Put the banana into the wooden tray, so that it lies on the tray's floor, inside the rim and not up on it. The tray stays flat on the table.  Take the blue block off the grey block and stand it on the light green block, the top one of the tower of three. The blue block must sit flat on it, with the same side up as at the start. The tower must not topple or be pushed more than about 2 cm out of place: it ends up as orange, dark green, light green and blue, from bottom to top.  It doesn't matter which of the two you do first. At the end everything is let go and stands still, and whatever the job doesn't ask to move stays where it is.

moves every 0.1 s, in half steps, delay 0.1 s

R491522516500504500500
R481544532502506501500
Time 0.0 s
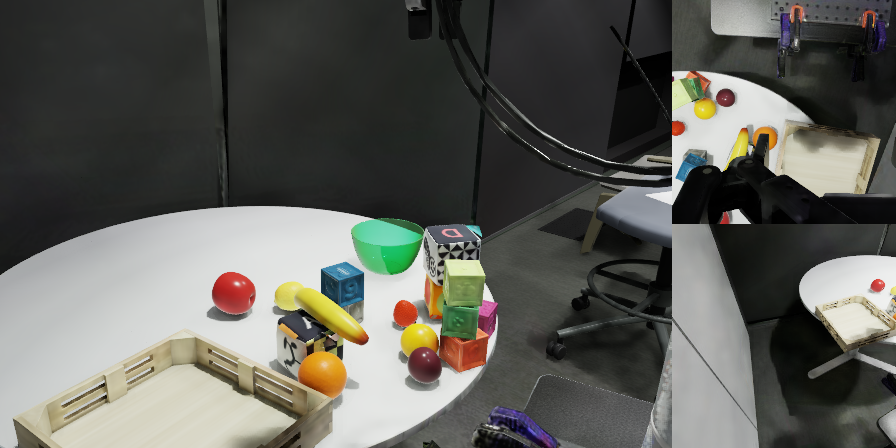C522 R528523411505599489454492412088e606463332

R472566547502510501500
R468578557502514501500
R467582561503516499500
R477560545503512499500
R477558545504512499495
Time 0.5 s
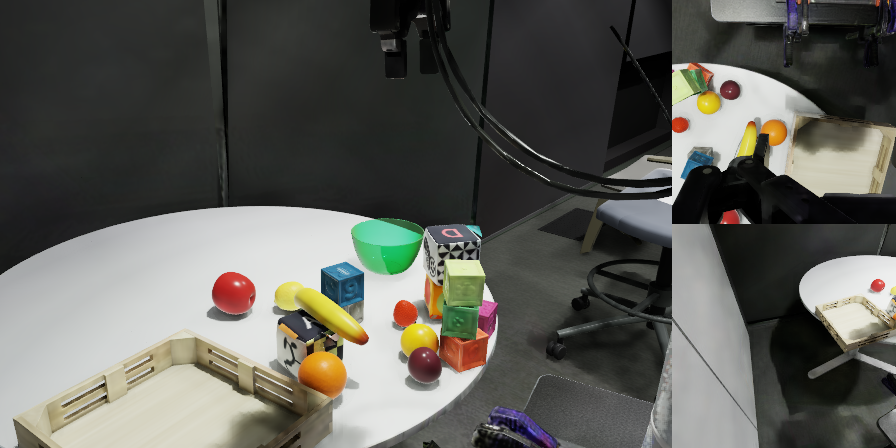C522 R523534418504599490450493414088e601461336

R475560549504514501495
R472568554506516502500
R479556546504514501500
R476560547502514501500
R473562550504516501500
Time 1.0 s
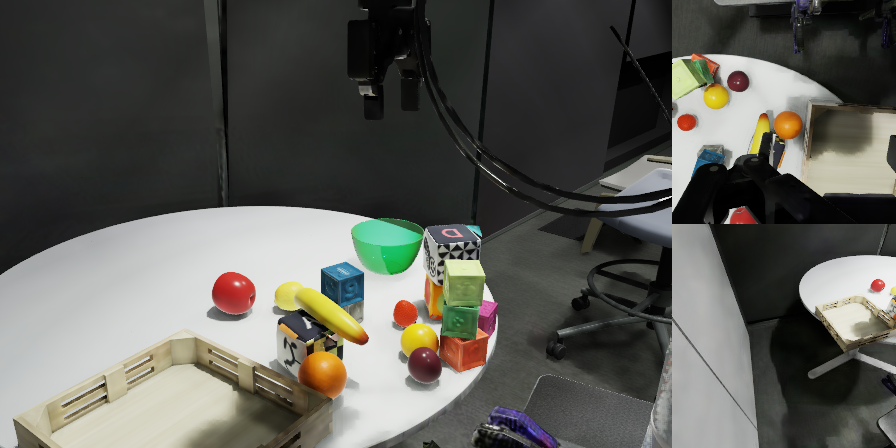C522 R519545426504600492444496417083e594459342

R467570554503518503500
R473556542501516503500
R473560544501516503500
R469562549503518503500
R465568556503520503500
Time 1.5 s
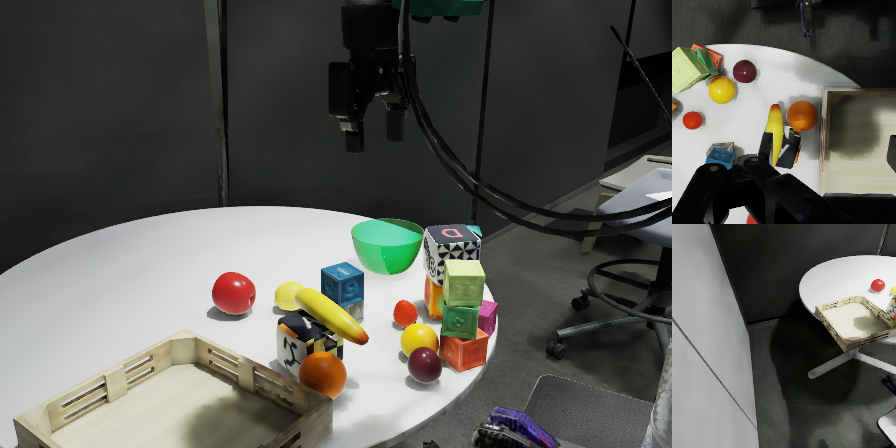C522 R515557434503600494438497422083e585458348

R472556546501516503500
R472558547501516503494
R467560554503516503494
R463564561503518503495
R468552551503516503500
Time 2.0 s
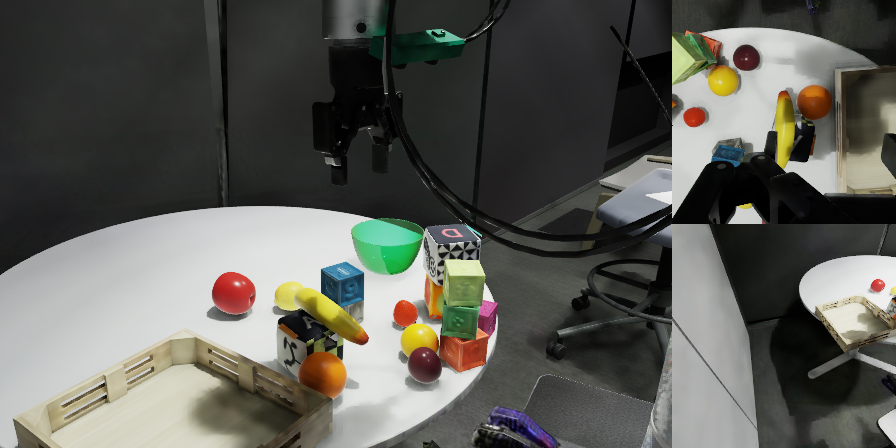C522 R510569441502600496431498427077e577459355

R468556553502516501500
R465560556504516501500
R463568561504518501500
R470554553501514503500
R470560553501514503500
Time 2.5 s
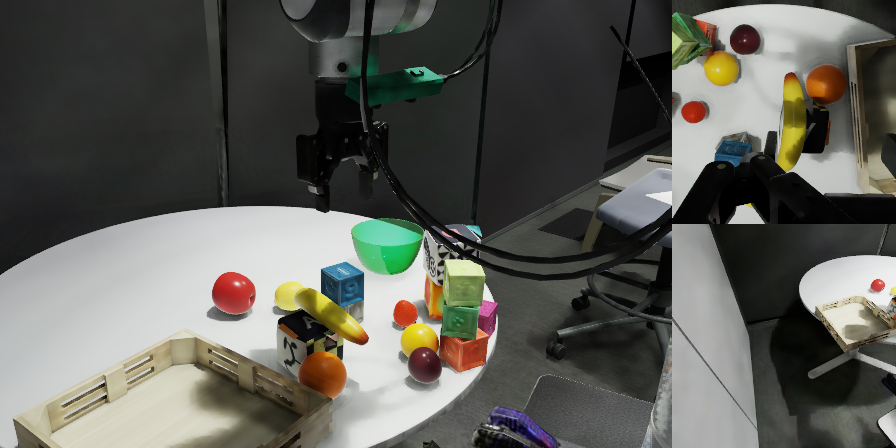C522 R506580449501600498426500433077e567461363

R469564555503514503500
R466574558504514501500
R471560549502512501500
R472566547502510501494
R472568546501508503494
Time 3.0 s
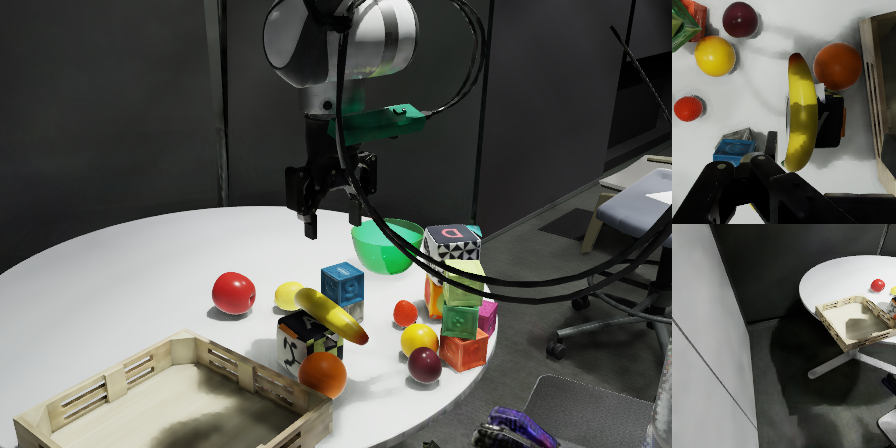C522 R502592456501600499422500438076e557466370

R473568544501508503495
R474564540501506503500
R476558534
R479548527
R482538522
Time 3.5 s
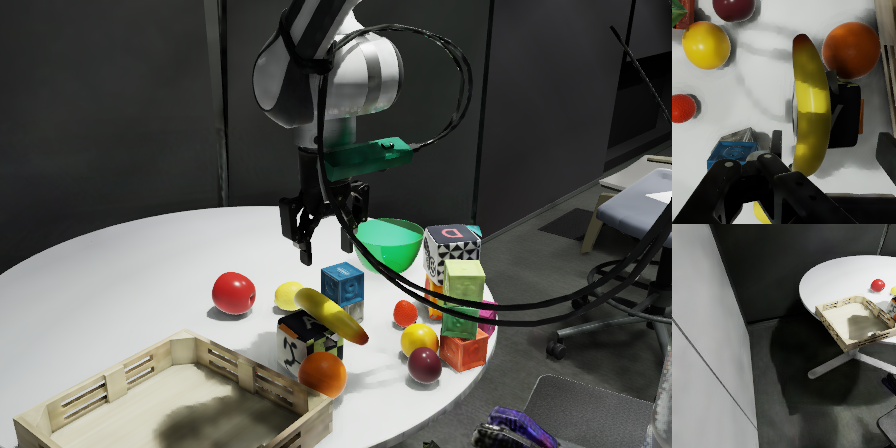C522 R499604461502600500419501441070e549471377

R483530520
R484522518
R484520516
R485518514
R487518515
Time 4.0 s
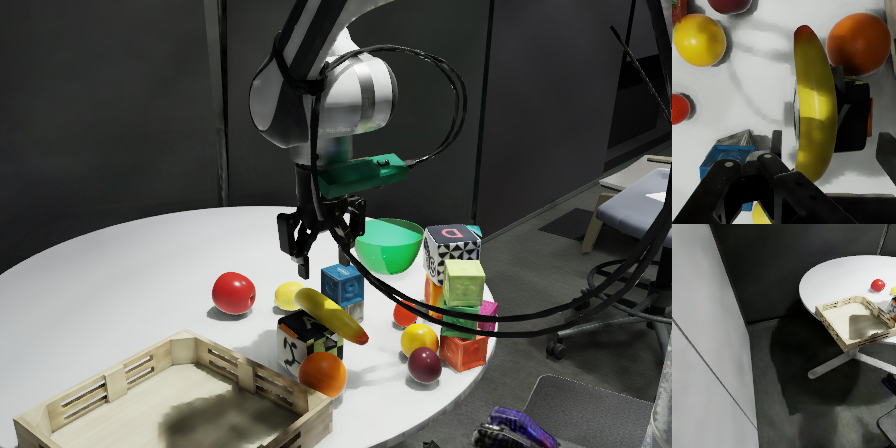C522 R499610462502600500419501442070e545474380

R487518513
R487512513
R488506511
R486502510
R486500510
